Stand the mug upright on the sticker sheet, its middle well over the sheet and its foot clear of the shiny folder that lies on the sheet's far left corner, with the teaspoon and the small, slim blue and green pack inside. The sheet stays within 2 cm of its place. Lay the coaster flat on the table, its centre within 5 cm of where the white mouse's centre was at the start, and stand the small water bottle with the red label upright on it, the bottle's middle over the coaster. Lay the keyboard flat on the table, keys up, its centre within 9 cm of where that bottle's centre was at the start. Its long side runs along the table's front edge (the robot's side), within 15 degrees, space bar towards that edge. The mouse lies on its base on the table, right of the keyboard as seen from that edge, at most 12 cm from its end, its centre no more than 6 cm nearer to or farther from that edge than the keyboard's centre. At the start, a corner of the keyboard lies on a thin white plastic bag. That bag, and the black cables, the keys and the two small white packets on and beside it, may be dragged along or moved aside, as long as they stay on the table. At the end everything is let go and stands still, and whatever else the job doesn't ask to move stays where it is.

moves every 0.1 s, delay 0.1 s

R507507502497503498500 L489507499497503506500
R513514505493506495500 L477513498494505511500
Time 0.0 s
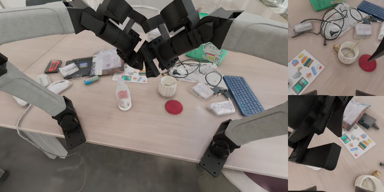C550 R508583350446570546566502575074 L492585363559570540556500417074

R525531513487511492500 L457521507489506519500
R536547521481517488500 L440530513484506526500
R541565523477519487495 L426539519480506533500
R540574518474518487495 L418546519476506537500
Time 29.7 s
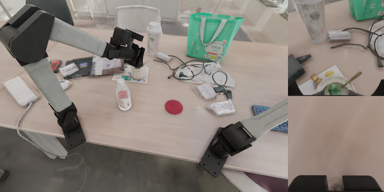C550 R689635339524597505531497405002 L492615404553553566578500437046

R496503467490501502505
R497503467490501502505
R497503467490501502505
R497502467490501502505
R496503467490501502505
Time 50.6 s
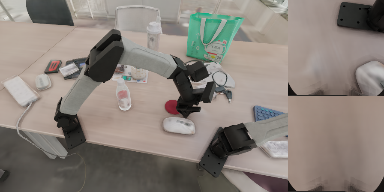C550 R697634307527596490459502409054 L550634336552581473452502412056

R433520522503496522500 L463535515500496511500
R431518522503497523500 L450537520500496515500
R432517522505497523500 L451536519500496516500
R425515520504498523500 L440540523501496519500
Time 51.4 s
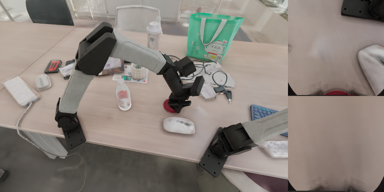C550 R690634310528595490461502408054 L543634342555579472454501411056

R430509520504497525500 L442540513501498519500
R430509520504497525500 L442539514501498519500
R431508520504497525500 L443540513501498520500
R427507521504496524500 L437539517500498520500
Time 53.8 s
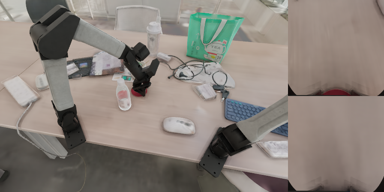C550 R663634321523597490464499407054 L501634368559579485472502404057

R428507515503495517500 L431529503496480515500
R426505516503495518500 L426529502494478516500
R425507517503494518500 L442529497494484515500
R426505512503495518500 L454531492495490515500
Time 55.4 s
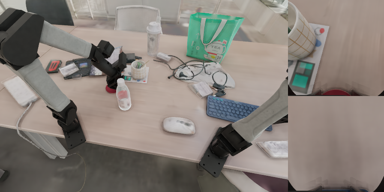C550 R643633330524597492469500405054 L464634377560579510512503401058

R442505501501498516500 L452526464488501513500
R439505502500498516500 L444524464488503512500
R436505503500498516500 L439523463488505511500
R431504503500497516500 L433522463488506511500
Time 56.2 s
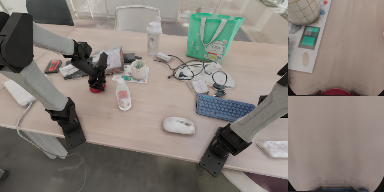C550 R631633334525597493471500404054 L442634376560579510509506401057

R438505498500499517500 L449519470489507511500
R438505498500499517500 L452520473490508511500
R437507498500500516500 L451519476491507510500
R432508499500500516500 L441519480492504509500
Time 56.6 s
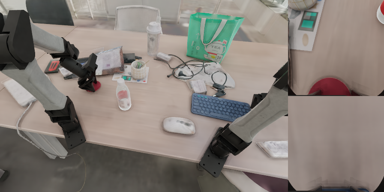C550 R625633337526596493473501404054 L429634375561579509506506400057

R437508497500500516500 L452519481492504510500
R439506496499500516500 L452518486493501511500
R437506496499500517500 L450520491495497511500
R433506496499500517500 L442520495496493511500
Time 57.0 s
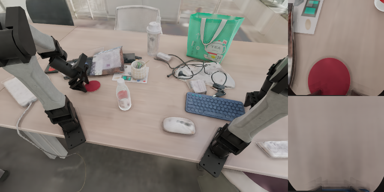C550 R618633339527596494474502404054 L418634374561578510509506401057

R431506496499500517500 L438521499497490511500
R433504495499500516500 L436522503499490513500
R435502494499500516500 L434522507500489514500
R446502491499501515500 L444519507501494516500
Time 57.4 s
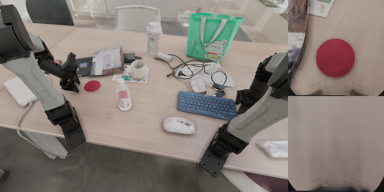C550 R610633342526597495475502403054 L408634374562577518524503403057

R448504491498501514500 L440518508501494517500
R448506492498501513500 L433517509501493517500
R447505493498500513500 L433516509501492515500
R462499491499502510500 L459506504499495509500
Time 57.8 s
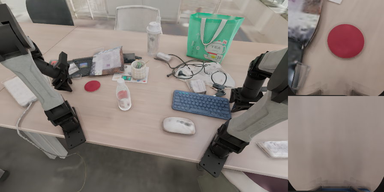C550 R603632345526596496476502403054 L394634375556579525537503407058

R477493488500503508500 L485496499498500504500
R488489487500503505500 L503492494496502499500
R492473487500502505500 L512477491496501497500
R496458488500501505500 L518463489495501497500
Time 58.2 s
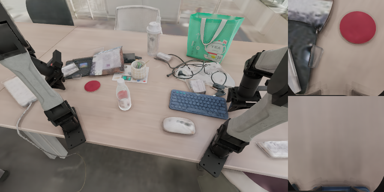C550 R600631343524597494475500403054 L389632377551582526538505408058

R498462492501501504500 L516468490496501497500
R495476494501499503500 L513482491496500497500
R488494490499498504500 L511501487494498495500
R486500488498498505500 L511507487493498495500
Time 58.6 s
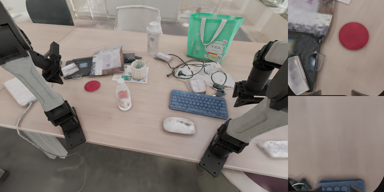C550 R602622343524597495472502404054 L391623377550582527536508407058

R500500500500500500500 L500500500500500500500
R500500500
hold
hold
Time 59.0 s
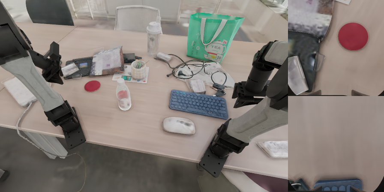C550 R602622343523597494472500404054 L391623377550582527536508407058

R499498501
R499498501
hold
hold
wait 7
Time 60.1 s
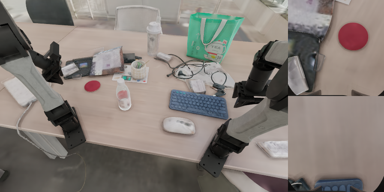C550 R602622343524597495472502404054 L391623377550582527536508407058

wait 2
L506497498498499499500
L511492497497498498500
L530487500497500498500
L546483502496500497500
L568486504497504497500
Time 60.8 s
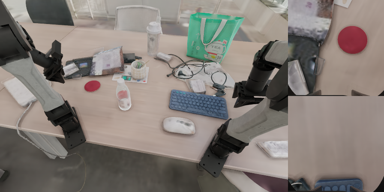C550 R602622343524597495472502404054 L397619379550583525533509406058

L581495503496505495500
L585507498493505494500
L579513501493503494500
L557514500495502496500
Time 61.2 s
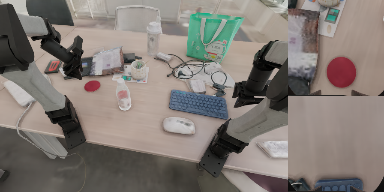C550 R602622343524597495472502404054 L421617380554583515520505402058

L539512498497502497500
L519508499498499497500
L508506500499497498500
L504506500499497498500
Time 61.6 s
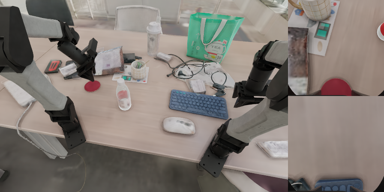C550 R602622343524597495472502404054 L433619379556582509515501401058

L503506499499498498500
L503506498
L503506497
L503505498
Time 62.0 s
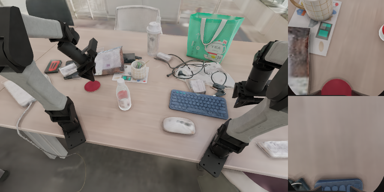C550 R602622343524597495472501404054 L433620379557582510516501401058

L502502499
hold
hold
hold
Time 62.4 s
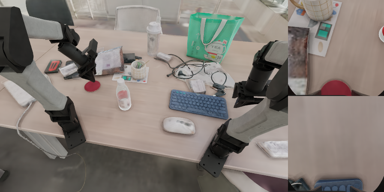C550 R602622343524597495472501404054 L434620379558581510517501401058

hold
L508513502
L516528504500499501500
L516529505
L513529508
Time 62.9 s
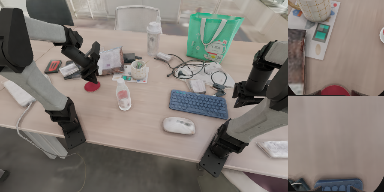C550 R602622343524597495472501404054 L438624378558581509515500401058

L510526513501497501500
L510525513502497501500
L509524510
L506521509501498502500
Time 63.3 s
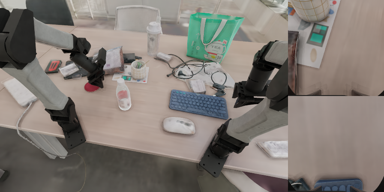C550 R602622343524597495472501404054 L442632379559580509516500401058

L504519509501498502500
L501517508501498503500
L500515506501499503500
L497516505501500503500
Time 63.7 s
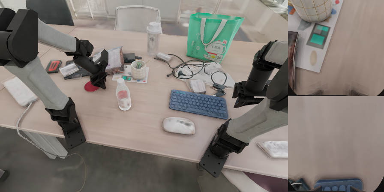C550 R602622343524597495472501404054 L444634380559580510519499402056

L493513504501501504500
L484511501500501505500
L475509498499501507500
L465508494498501508500
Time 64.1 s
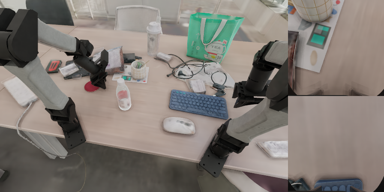C550 R602622343524597495472501404054 L444634380559580511518500402056

L456509490496500510500
L453508484494500510500
L451507481493502510500
L449508481493503510500
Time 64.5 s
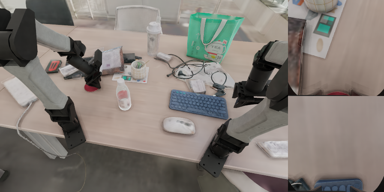C550 R602622343524597495472501404054 L435634381559580514521501402056

L448509480493504510500
L448508481493505509500
L447509481493506509500
L447508482493506509500
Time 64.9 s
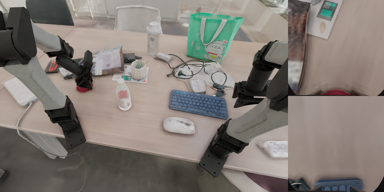C550 R602622343524597495472501404054 L424634379559579515523501403057

L447506482494507510500
L445506485495507510500
L445506487496507510500
L446507492497503510500
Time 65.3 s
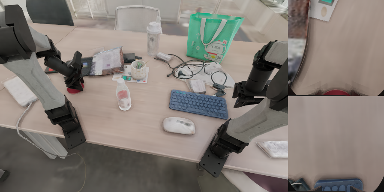C550 R602622343524597495472501404054 L411634376559579515523501403057

L446508497498499510500
L444507500499495511500
L441507502500493512500
L440506504500493513500
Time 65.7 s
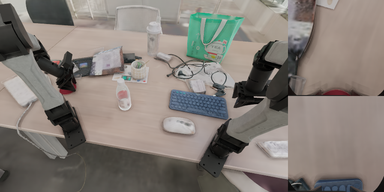C550 R602622343524597495472501404054 L402634375559579519529501404057

L442508505501494513500
L465498503499497508500
L487486501498500503500
L497468501498501503500
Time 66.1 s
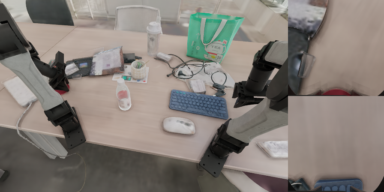C550 R602622343524597495472501404054 L394634375555580524538502407057

L503453500
L504458497
L503472494
L502490491495500499500
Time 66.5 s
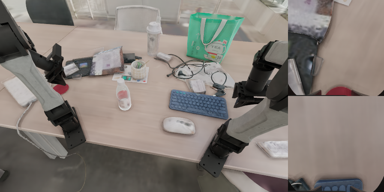C550 R602622343524597495472501404054 L393624378552581526537506407057

L502497492495500498500
L500500500500500500500
L500500500
hold
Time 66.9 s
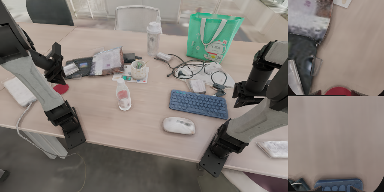C550 R602622343524597495472501404054 L394624377553581525537505407057

hold
hold
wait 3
L503494497498498499500
L507489495496497498500
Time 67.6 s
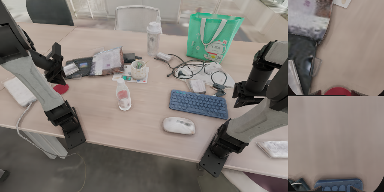C550 R602622343524597495472501404054 L394624377553581525537504407057

L520477494495495500500
L531467494495495502500
L549459491495494504500
L560459486494493506500
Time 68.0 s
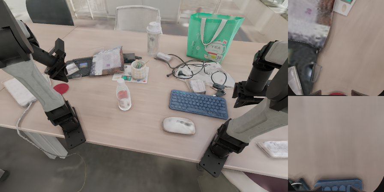C550 R602622343524597495472501404054 L403615378550582526538506408057

L565463478491491507500
L565468472489489507500
L560472467487485508500
L557472465488483509500
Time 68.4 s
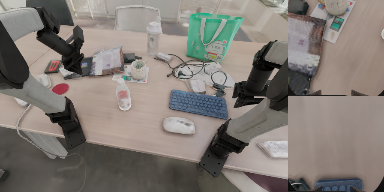C550 R602622343524597495472501404054 L426603374547585524535508407057

L553470463490482510500
L550465463493481510500
L548465459494480510500
L547466456494480510500
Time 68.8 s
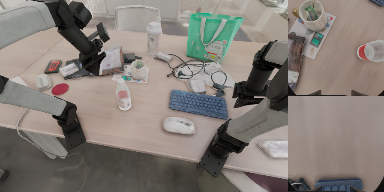C550 R602622343524597495472501404054 L449595362541589518535503406057

L543471455494480509500
L540476458493481509500
L528484470495485508500
L519488481498491507500
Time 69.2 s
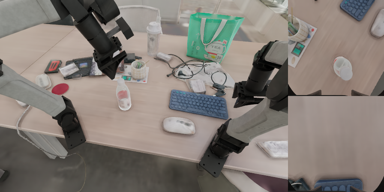C550 R602622343524597495472502404054 L469585346537592515539499408057

L505493494500493506500
L497496501501494505500
L494498504501495505500
L494498505501497505500
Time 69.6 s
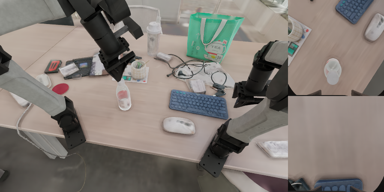C550 R602622343524597495472502404054 L473583342535592515544498410057

L495498505501497505500
L495498505501498504500
L496498504501498503500
L497499503
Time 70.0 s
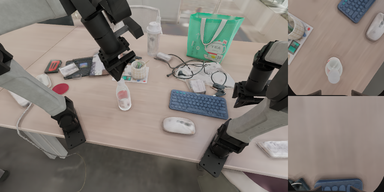C550 R602622343524597495472502404054 L473583342533593515545499411057

L498500502
hold
hold
hold
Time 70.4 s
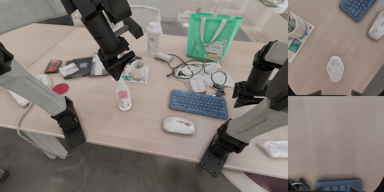C550 R602622343524597495472502404054 L472583343531594516545500411057

hold
L506504503501500499500
L510509506502500497500
L514520509502500497500
L518531511503500497500
L516535509502500498500
L515532508501500498500
L513523506501500498500
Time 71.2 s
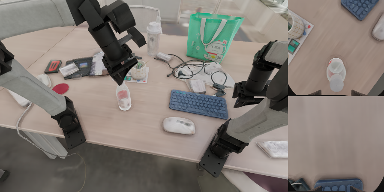C550 R602622343524597495472502404054 L474591344529594516546501411057

L510517505
L507511504
L505509503
L505507502
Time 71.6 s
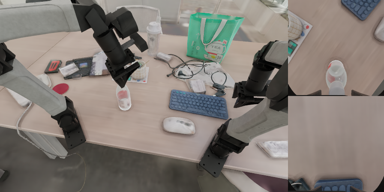C550 R602622343524597495472502404054 L475594345529594516546501411057

L504507502
L504506502501500499461
L504507502501500499461
L503505502501500499475
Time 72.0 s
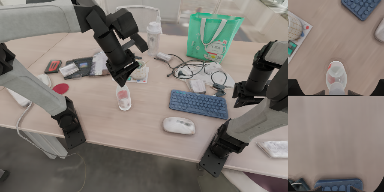C550 R602622343524597495472502404054 L475595345530594516546501411035

L503503501500500499493
L503503500500500499494
L503503500500500499494
L503503500500500499504
L502503501500500499490
L503503500
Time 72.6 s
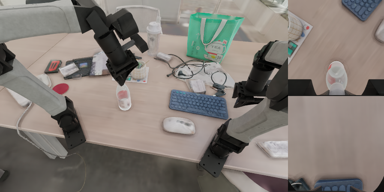C550 R602622343524597495472502404054 L475595345530594517546501411025

L502503500500500499504
L502503500
L502503500
L502503500
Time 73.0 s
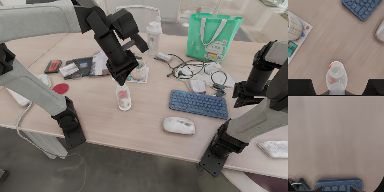C550 R602622343524597495472502404054 L475595345530594517546501411025

L502504500500500499490
L499499499499500501490
L495494497498500502504
L489483500498497502500
L483472503498494503500
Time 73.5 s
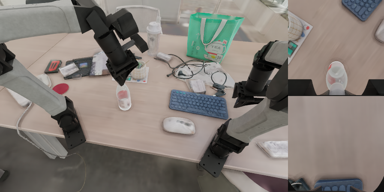C550 R602622343524597495472502404054 L475595345529594517546501411025

L470466515499484501500
L459467523499477500490
L441476531499469501490
L430479532500465500504
